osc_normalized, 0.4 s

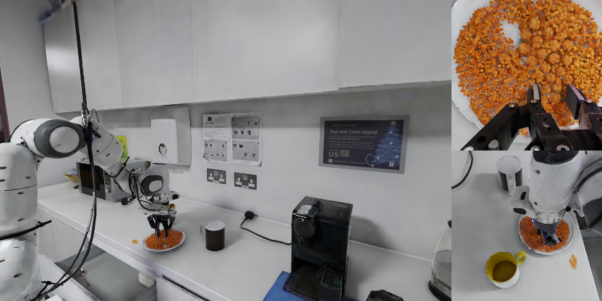R 515 59 21, -2 0 -100, -44 90 1, 35. Camera -101 -767 552, 80 58 -14, 59 -81 -2

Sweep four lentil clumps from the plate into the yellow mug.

[0.000, 0.004, 0.004, -0.004, -0.004, 0.000, 0.69]
